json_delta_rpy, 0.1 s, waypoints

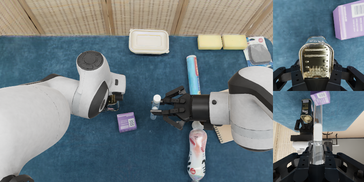R 443 -23 255, 0 91 -42, -100 0 0, 21. L 500 176 61, -1 0 -100, -99 -14 1, 52. Camera 253 21 862, 36 4 -93, 15 -99 1

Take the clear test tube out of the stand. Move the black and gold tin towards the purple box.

{"right": {"position": {"x": -0.3, "y": 0.1, "z": -0.8}, "rotation": {"roll": -0.1, "pitch": 0.4, "yaw": -0.3}, "grip": 0.00}, "left": {"position": {"x": 2.8, "y": -3.3, "z": -0.2}, "rotation": {"roll": 0.3, "pitch": -0.6, "yaw": 1.0}, "grip": 0.14}}
